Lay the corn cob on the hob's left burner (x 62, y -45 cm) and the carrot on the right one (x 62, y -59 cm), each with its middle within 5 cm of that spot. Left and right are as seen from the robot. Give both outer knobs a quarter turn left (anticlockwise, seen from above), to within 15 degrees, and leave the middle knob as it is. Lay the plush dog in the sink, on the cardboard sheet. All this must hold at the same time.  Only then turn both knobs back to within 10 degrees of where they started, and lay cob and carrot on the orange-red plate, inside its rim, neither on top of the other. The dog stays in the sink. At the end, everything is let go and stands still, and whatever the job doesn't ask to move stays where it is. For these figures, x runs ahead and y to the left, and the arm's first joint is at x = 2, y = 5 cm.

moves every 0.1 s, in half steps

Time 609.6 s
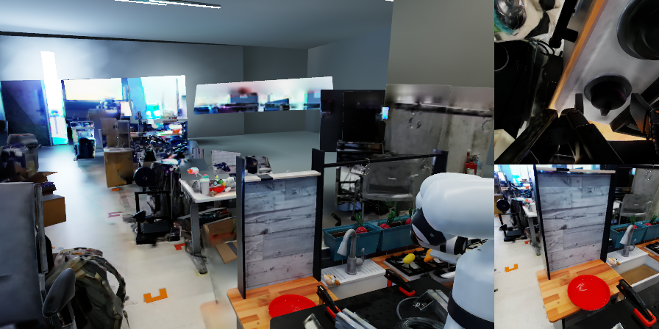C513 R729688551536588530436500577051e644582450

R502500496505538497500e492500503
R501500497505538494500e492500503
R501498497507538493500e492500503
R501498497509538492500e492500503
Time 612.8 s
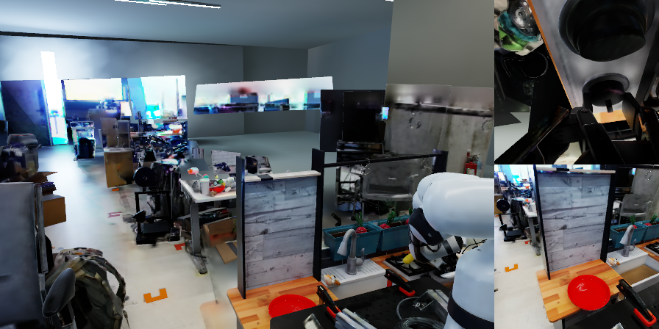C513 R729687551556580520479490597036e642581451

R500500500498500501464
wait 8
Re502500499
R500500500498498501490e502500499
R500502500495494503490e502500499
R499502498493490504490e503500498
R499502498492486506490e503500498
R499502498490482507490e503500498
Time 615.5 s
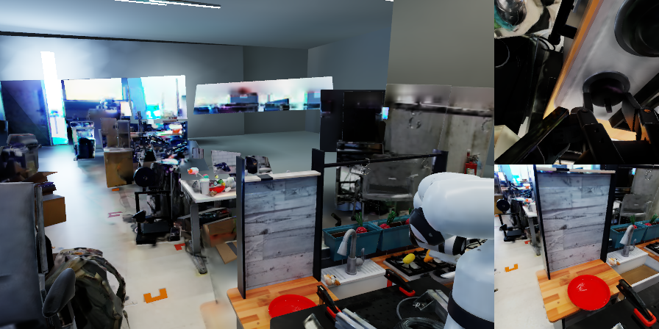C513 R729687552537587533433500575036e643581451

R499508498497466502490e509502496
R497508499498466501490e509502496
R497508499499470503490e508504494
R497508499501472502490e508504494
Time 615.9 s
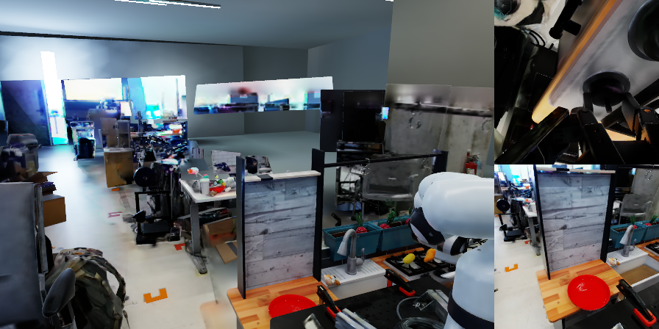C513 R729687552532587537423501564036e643581451

R497508499501476502490e508504494
R499508498501482502490e507504496
R499508498501486502490e507506496
R499508498501490502490e507506496
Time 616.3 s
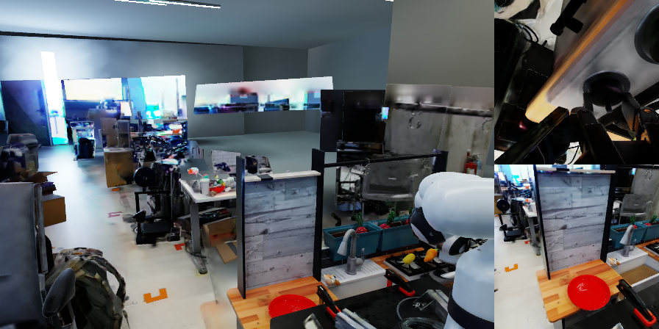C513 R729687552529587539418502558036e644581451

R499508498501494502490
R499508498
R499508498
R499508498
R499508498
R499508498
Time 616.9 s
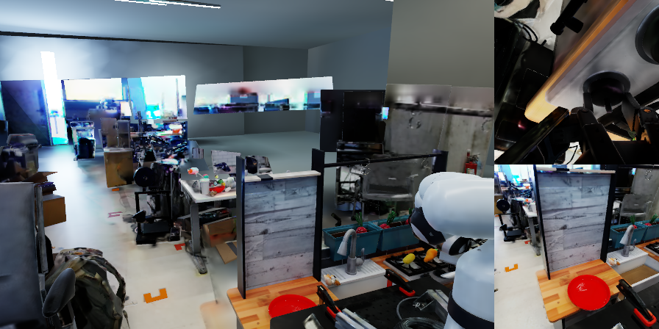C513 R729687552529587539418502557036e644581451

R499508498
R499508498
R499508498
R499508498
R499508498
R499508498
R499508498
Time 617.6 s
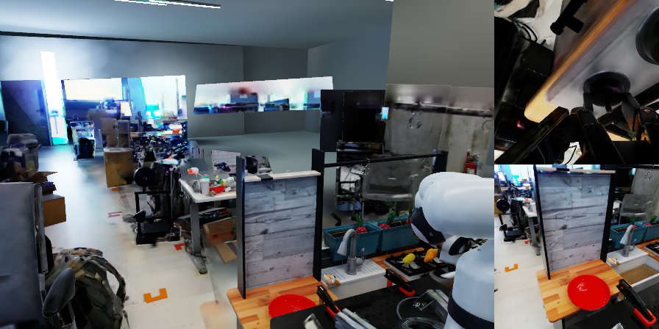C513 R729687552529587540418502557036e644581451

R499508498501498502516
R499508498501498502516
R499508498501498502516
R500506500501498502509
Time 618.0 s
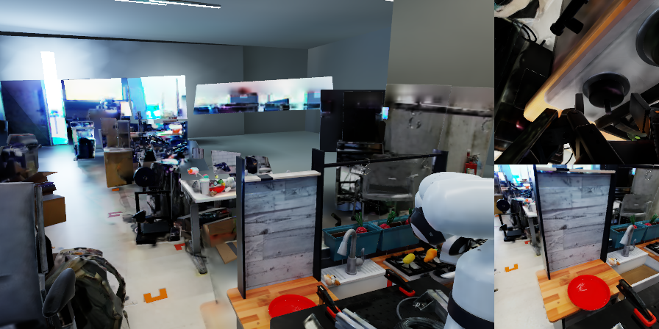C513 R729687552528587540417502556051e644581451

R500506500
R501504502
hold
hold
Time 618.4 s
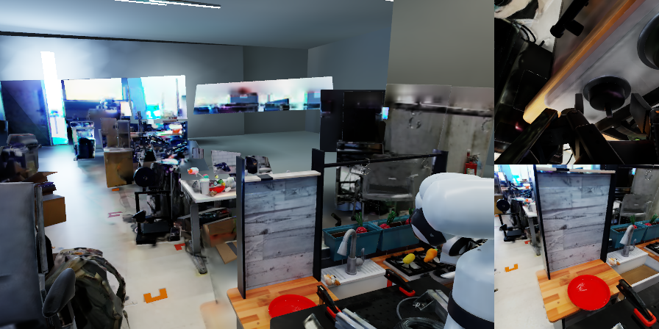C513 R729688552528587540417501556051e644581450

hold
hold
hold
R483464482
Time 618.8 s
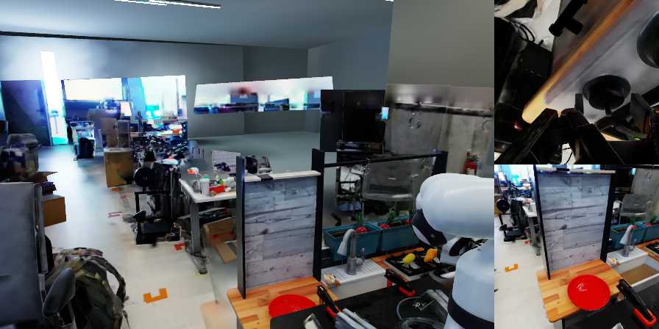C513 R729688552528587541417501555051e644581451

R467428462
R440418451490502507500e416334569
R410418443477504513500e405324567
R405440446474504515500
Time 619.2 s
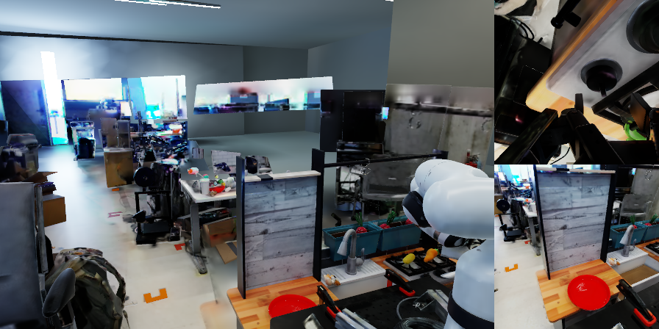C513 R726679551526588540416500555051e638570456

R389468440467504520500
R386488432462506523500
R406496433466508521500
R410494435465508519500
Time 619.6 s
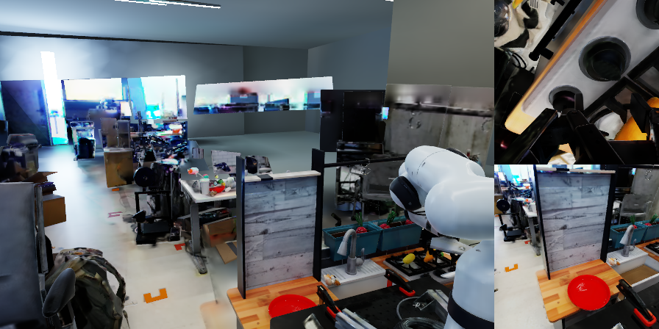C513 R711678547516595528416498554051e630560459

R416490441465508519500
R421488445466508518500
R444484453473508511500
R452484458477508509500
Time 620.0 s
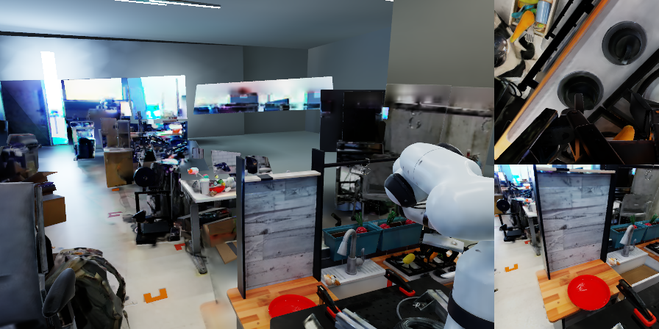C513 R701679544507599516416498554051e627557460

R457486459478508507500
R459486460480508506500
R464486464482508505500
R466484468483508504500
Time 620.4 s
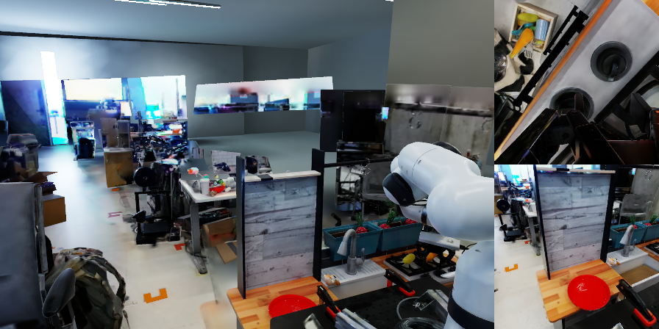C513 R696679542503600509416498555051e625556460

R470484470485506503500
R473484470485506503500
R474484472485506503500
R474484472485506503500
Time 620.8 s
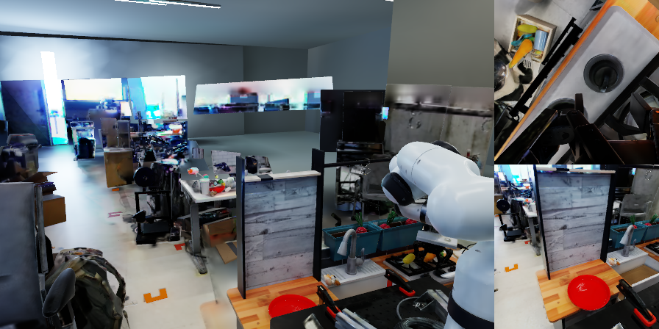C513 R693679540500600505416498555051e625556461

R481484476489506502500
R487484480491506501500
R492484481492506498500
R492484481492506498500
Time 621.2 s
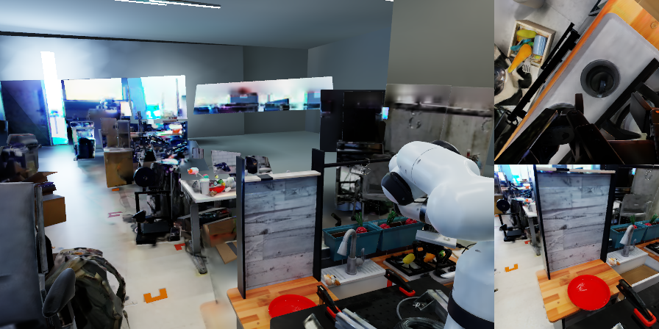C513 R692679540499600503417497555051e624555461

R493484483493506497500
R493484483493506497500
R493486486494506499500
R493490486496504501500
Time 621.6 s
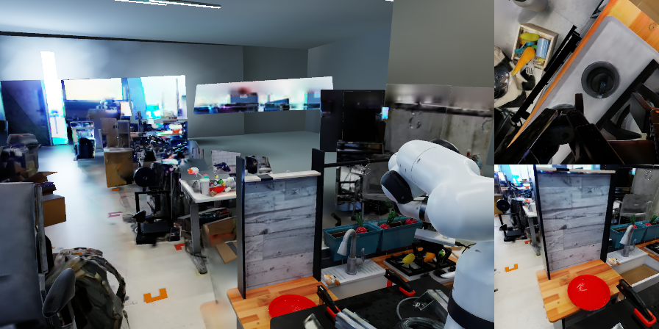C513 R691678539500600501418499557051e624554461

R495494486
R499498491
R501500494
hold
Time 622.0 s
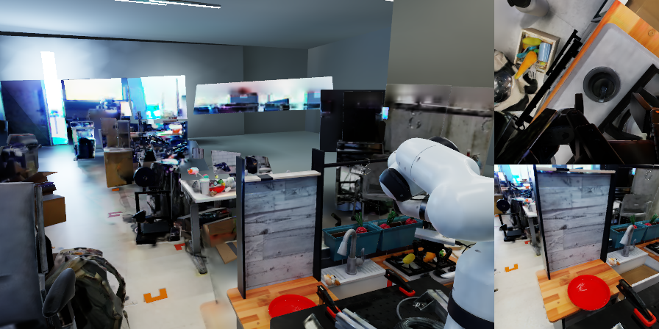C513 R691677537500600500418500558051e623553461

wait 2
R501502504
R501502504
R501502504
R501502504
R501502504
R501502504
R499520506
R499536506
R499544506
